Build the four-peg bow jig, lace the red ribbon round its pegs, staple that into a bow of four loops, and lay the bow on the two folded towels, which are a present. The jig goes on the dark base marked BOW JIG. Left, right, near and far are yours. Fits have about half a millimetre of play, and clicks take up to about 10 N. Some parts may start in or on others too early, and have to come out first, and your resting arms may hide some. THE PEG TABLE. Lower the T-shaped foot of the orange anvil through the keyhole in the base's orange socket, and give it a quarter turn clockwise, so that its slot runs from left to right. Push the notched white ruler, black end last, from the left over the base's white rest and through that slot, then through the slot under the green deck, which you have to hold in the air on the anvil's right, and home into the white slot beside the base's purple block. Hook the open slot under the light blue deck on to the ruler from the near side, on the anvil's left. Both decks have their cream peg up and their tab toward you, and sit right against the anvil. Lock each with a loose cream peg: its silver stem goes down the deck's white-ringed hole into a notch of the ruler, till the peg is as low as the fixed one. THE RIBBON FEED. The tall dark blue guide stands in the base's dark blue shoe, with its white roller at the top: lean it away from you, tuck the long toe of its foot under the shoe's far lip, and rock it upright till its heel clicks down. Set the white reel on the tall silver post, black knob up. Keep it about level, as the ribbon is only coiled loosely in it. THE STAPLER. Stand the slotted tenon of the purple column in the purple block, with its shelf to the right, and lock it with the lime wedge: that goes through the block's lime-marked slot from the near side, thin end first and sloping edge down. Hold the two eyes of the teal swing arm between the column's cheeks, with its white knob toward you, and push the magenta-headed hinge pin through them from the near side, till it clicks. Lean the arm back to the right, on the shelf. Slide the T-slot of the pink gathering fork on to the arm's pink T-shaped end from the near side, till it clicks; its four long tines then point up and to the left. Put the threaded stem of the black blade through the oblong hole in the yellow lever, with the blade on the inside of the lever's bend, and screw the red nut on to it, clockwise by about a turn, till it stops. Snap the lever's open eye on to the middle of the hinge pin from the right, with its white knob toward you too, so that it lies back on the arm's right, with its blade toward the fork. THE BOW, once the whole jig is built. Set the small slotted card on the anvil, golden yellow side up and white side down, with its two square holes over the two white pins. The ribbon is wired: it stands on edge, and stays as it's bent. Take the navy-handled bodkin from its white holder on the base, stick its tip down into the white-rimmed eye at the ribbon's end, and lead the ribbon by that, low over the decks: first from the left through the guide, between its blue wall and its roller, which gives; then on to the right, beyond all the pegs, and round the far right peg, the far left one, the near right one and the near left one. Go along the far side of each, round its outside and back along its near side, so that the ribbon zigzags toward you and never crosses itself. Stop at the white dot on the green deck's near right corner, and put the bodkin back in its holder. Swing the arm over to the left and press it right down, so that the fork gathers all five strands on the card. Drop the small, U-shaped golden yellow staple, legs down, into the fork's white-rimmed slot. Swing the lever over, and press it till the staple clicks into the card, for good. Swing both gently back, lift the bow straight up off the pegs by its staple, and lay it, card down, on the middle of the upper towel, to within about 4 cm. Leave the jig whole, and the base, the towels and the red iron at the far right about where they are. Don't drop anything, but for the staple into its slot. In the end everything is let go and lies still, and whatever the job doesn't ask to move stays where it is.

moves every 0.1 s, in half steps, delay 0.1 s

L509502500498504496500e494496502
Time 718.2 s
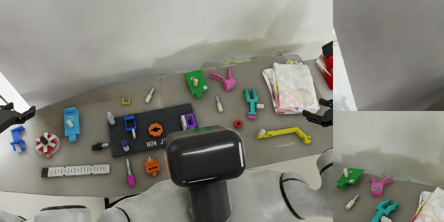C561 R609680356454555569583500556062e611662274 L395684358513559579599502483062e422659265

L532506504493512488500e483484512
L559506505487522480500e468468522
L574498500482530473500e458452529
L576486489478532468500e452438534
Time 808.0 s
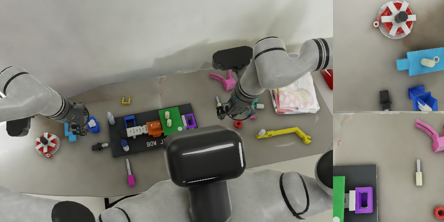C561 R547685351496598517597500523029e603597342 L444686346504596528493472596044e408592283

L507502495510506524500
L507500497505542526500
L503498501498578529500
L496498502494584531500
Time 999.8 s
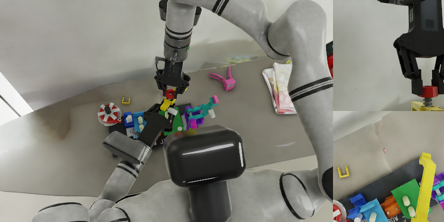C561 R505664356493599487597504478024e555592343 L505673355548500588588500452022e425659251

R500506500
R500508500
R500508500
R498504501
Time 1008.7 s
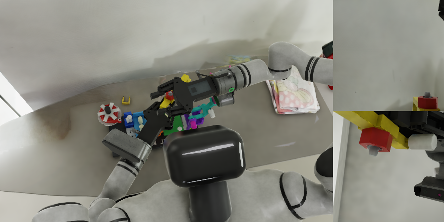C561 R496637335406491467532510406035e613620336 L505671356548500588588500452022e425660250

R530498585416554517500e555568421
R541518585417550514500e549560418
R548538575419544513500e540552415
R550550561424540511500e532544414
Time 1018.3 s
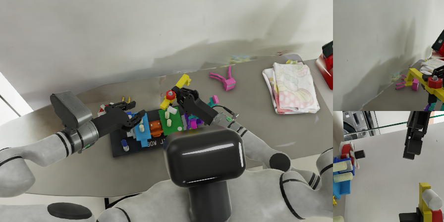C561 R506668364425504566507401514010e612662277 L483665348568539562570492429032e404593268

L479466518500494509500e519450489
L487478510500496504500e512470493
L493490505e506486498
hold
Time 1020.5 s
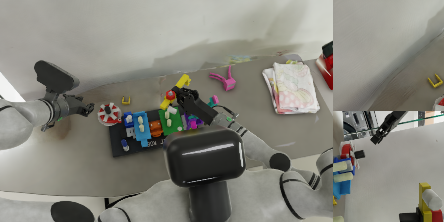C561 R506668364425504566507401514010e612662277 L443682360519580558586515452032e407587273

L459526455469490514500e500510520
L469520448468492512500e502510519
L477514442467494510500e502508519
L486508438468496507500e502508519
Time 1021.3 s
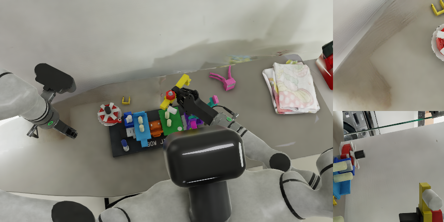C561 R506668364425504566507401514010e612662277 L431688337500599516589507455032e407590279

L506490454478504501500e502506510
L507490462485504500500e501504508
L505494472488502498500e500502504
L504496483493502499500e502502504
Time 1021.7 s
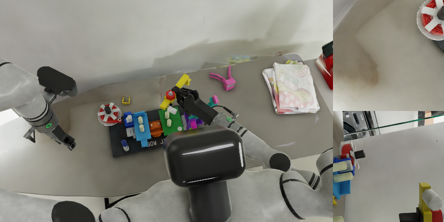C561 R506668364425504566507401514010e612662277 L432686328500600503588501453032e407591281

L501498493e502502504
hold
hold
hold
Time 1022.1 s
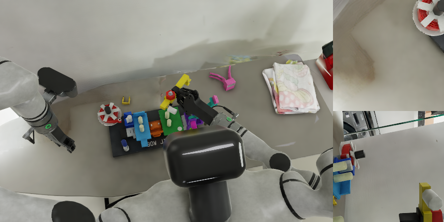C561 R506668364425504566507401514010e612662277 L432685327500600501588500452032e407591281

hold
R500498500506500498492e501500502
R498490501515500489492e505498511
R496482502531500480492e511496526
R494470502541498474492e518492540
R493462503555498465492e521488550
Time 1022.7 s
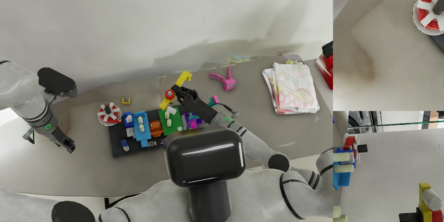C561 R506666364425501566497400498010e614662280 L432685326501600500588500452032e407591281

R494454502557500466492e520484557
R496450500563502464492e521480558
R497444497562502467492e518478557
R498446494557502471492e514478553
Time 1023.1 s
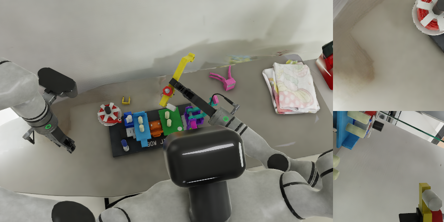C561 R505657364425492566472414458010e617659291 L432685326501600500588500452032e407591281

R499450494551502476492e511480545
R499460494539502483492e507484536
R500474496524502490492e503490523
R499490498509500496492e500496511
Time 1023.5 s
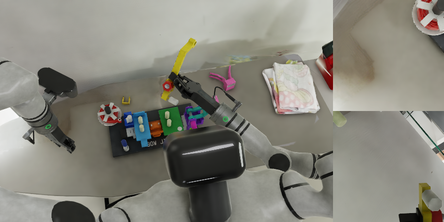C561 R505648363424484563459437434010e620655299 L432685326501600500588500452032e407591281

hold
hold
hold
hold
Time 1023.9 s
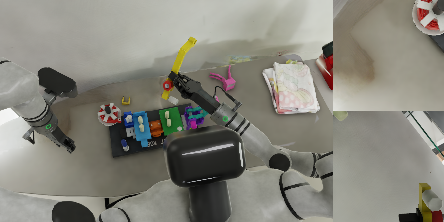C561 R505648363424483563458439433010e620655299 L432685326501600500588500452032e407591281

R503500501504502498492e499502498
R509502505507504495492e502500495
R517506510510508489492e504500489
R527510517518512481492e506498484
R535514520523516477492e508498479
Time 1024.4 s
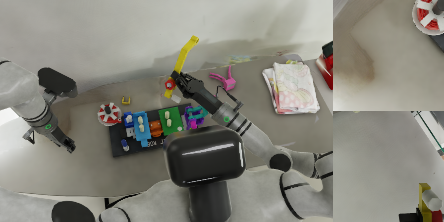C561 R507648365426483565452446431010e621654298 L432685326501600500588500452032e407591281

R541518524527518473492e509496476
R551520526531522467492e511494471
R557520525535524461492e514492468
R563524525536524456492e515490463
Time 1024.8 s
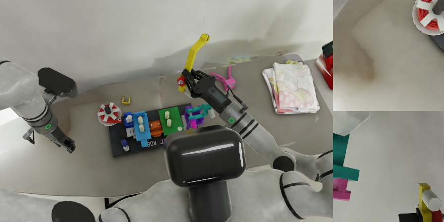C561 R516651369431484571434474430010e623653293 L432685326501600500588500452032e407591281

R567526523536526452492e514488461
R570528522536526447492e513488459
R573528518537526445492e512486458
R576530515537526440492e512484458
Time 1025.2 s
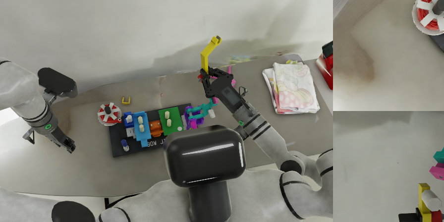C561 R529656374439487578421520442010e625651286 L432685326501600500588500452032e407591281

R576530510536524438492e511482456
R578528508535522435492e509480455
R575530502534522433492e509480455
R572530499530520434492e506480458
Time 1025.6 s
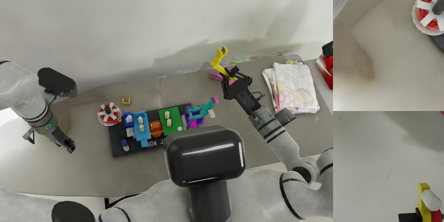C561 R544662376448491585435568467010e627647277 L432685326501600500588500452032e407591281

R570528496529518435492e506478458
R569524492527516436492e505476461
R563524490523514438492e503476462
R559522490520512441492e502478464
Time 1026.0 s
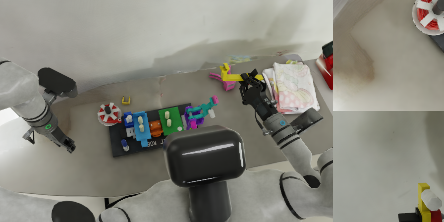C561 R557667375456496589472596491010e628643269 L432685326501600500588500452032e407591281

R554522488518510446492e502480469
R548520486515508450492e501480471
R542516486513506455492e500482474
R536514487512506462492e499486478
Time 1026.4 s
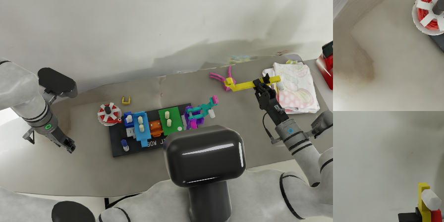C561 R567671373460500592511599504010e629639264 L432685326501600500588500452032e407591281

R528510490509504470492e499488483
R518506492506502480492e499490487
R513506494503502488492e499494494
R506502498e500496496
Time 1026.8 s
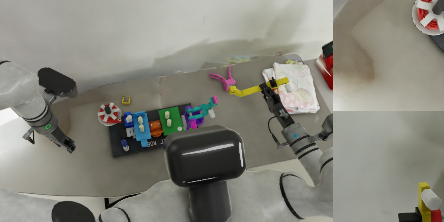C561 R572673371463502593529595510010e628637261 L432685326501600500588500452032e407591281

R501500497
hold
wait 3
R497506499500500496492e500502500
R493518499501500487492e495510498
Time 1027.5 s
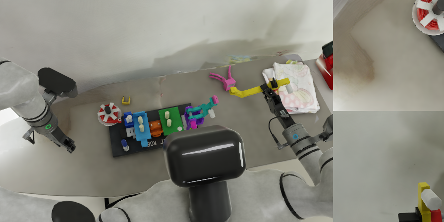C561 R573673371463502593532594510010e628638260 L432685326501600500588500452032e407591281

R485532500501500478492e487520495
R478544501502498471492e479530492
R473552499503498466492e474534490
R473550499504498463492e474532490
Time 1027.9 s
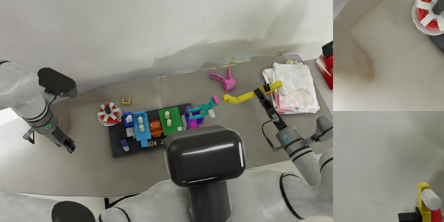C561 R569680370463508593549586512010e625641259 L432685326501600500588500452032e407591281

R472546497502496471492e474530491
R477538497500496476492e478524494
R485522500500498485492e485514496
R494506501e493506499
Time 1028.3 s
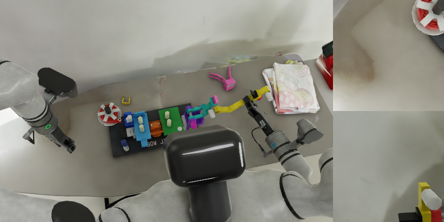C561 R564689370463514592566574515010e621646258 L432685326501600500588500452032e407591281

hold
hold
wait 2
R497500499
R493500499
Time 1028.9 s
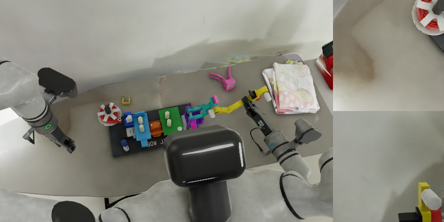C561 R563689370463514592566573515010e620647257 L432685326501600500588500452032e407591281

R490502498
R490504498
R490504498
R490504498
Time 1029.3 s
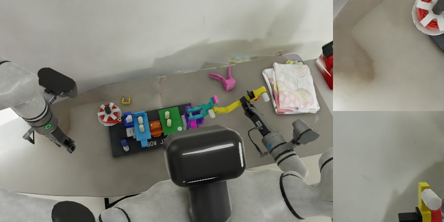C561 R562689369463514592566573515010e619648257 L432685326501600500588500452032e407591281

R489502496
R490502498
R490502498
R488504498
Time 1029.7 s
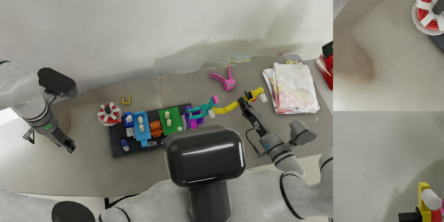C561 R560690369463514592566573515010e618649256 L432685326501600500588500452032e407591281

R488504497
R493502499
hold
hold
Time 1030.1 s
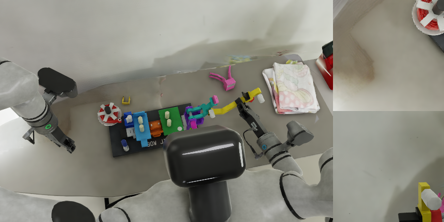C561 R558690369463514592566573515010e617650256 L432685326501600500588500452032e407591281

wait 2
R495500498
R488500497
R485500496
R485502496
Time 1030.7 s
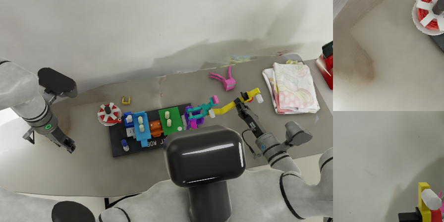C561 R557690368463514592567573515010e615651255 L432685326501600500588500452032e407591281

R490502498
R490500498
R490500498
R488500497
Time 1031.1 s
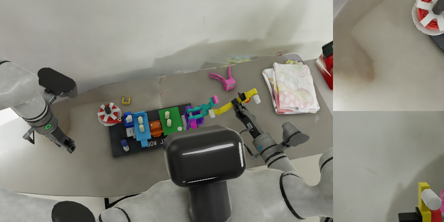C561 R555690368463514592567573515010e614652254 L432685326501600500588500452032e407591281

R488502497
R490500498
R490500498
R489500496
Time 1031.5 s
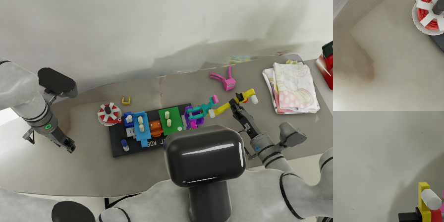C561 R553690368463514592567573515010e612652253 L432685326501600500588500452032e407591281

R489502496
R492502497
R492500497
R490502498
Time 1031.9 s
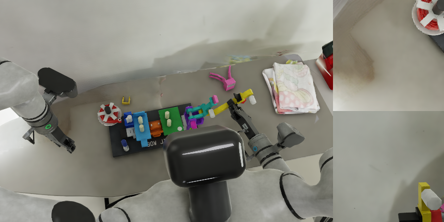C561 R552690367463514592566573515010e611653253 L432685326501600500588500452032e407591281

R488500497
R492502497
R497500497
hold
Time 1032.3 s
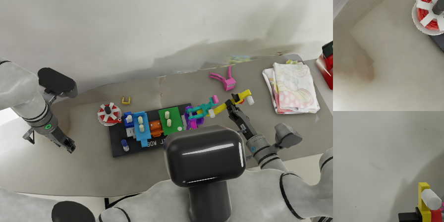C561 R551690367463514592566573515010e609654252 L432685326501600500588500452032e407591281

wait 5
R493498499
R488496497
R488496498
R490496498
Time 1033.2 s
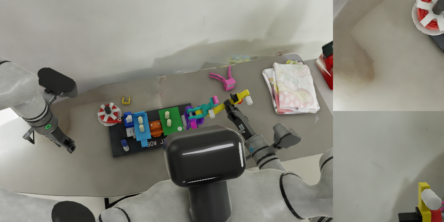C561 R549689366463514592567573515010e608654251 L432685326501600500588500452032e407591281

R488494498
R488494498
R493498499
R495500498
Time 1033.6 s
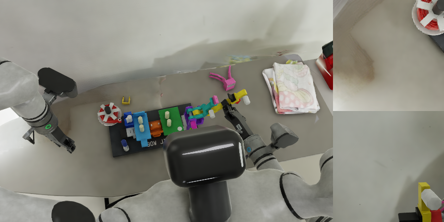C561 R547688366463514592567573515010e606654250 L432685326501600500588500452032e407591281

R493500499
R490500498
R490500498
R490502498
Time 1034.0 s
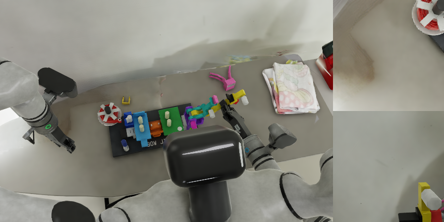C561 R546688366463514592567573515010e605655249 L432685326501600500588500452032e407591281

R490504498
R491504500
R493504499
R490506498
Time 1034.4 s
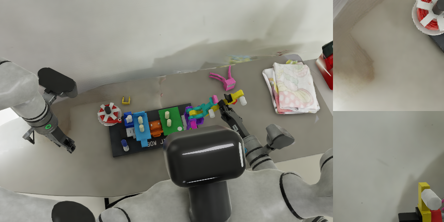C561 R545688366464514592567573515010e603655249 L432685326501600500588500452032e407591281

R487506495
R487506495
R493504499
R496502500
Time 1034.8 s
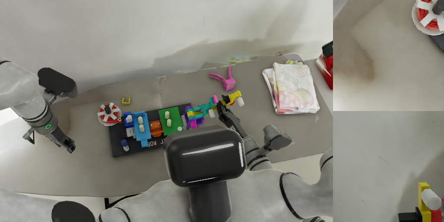C561 R543689365463514592566573515010e602656249 L432685326501600500588500452032e407591281

hold
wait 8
R502502499
R504504500499500503492
R504506500497500508492
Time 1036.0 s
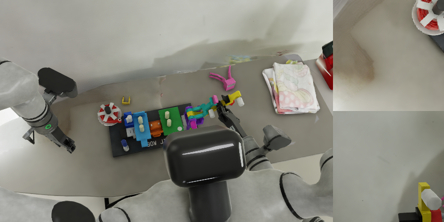C561 R543689365463514592566574515010e602656249 L432685326501600500588500452032e407591281

R504508500498500510492
R504506500501500506492
hold
hold
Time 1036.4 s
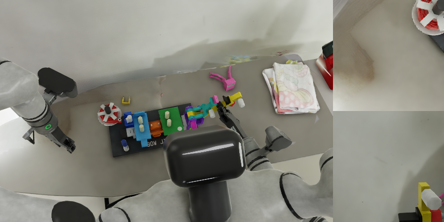C561 R543690365463513592562577514010e605656251 L432685326501600500588500452032e407591281

hold
hold
R503500501500500500514
R503500501498500501510
R503500501500500500508
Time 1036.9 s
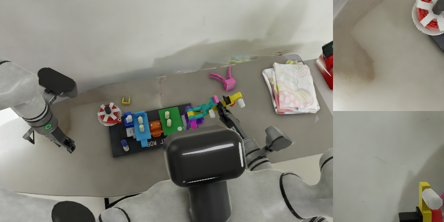C561 R543691365462513592562577514015e605656251 L432685326501600500588500452033e407591281

R503496503
hold
hold
R504496494
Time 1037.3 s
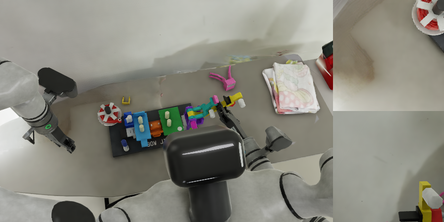C561 R543691365462513592562577514019e605656251 L432685326501600500588500452033e407591281

R505496487
R508498483
R508500483
R507500486
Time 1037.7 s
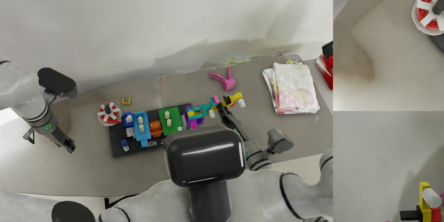C561 R544690363462513592562577515019e607654250 L432685326501600500588500452033e407591281

R505500487
R504500489
R505500491
R505500491
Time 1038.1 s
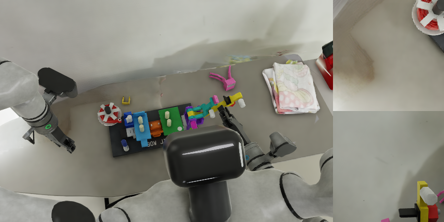C561 R545690361462513592562577515019e608653249 L432685326501600500588500452033e407591281

R504498489
R504498489
R504500489
R504500489
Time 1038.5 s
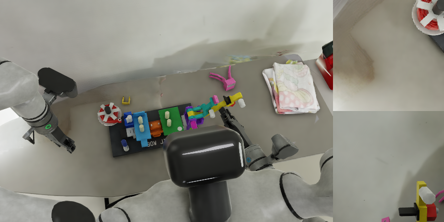C561 R546689359462513592562577515019e609651249 L432685326501600500588500452033e407591281

R505500491
R505500491
R504500489
R504500489
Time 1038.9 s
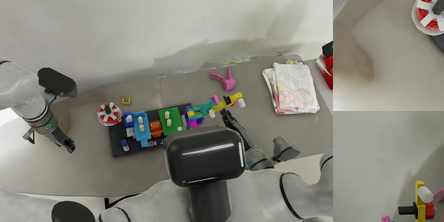C561 R546689357462513592562577515019e610650248 L432685326501600500588500452033e407591281

R505500491
R502500495
hold
hold
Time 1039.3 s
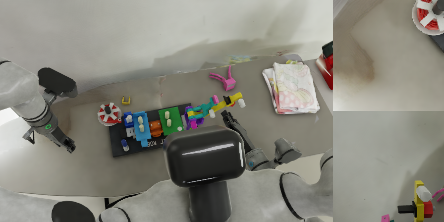C561 R547689356462513592562577515019e611649248 L432685326501600500588500452033e407591281

hold
R508510499497498497500e511494504
R526532500491490489500e542480521
R552552504486480478500e574462544
R574552516485474470500e591444565
R583538530487476464500e588434573
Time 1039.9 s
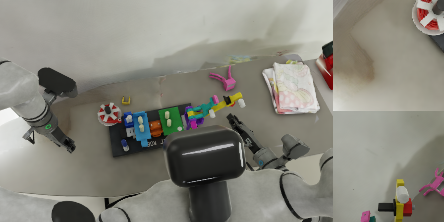C561 R552695356458521588566574514019e618645252 L432685326501600500588500452033e407591281

R575520537491482469500e570438570
R550506529496488480500e542456547
R523502512498494490500e518480521
R505502502
